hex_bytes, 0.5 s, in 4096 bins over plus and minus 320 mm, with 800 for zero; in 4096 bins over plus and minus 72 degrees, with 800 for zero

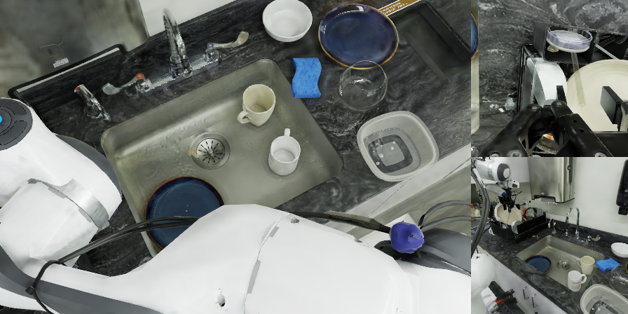R -334 712 162, -27 96 -10, -77 -27 -57, 43. Camera 999, 0 92 38, 100 0 0

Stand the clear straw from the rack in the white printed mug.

7FF7FE8028057FD7FF865
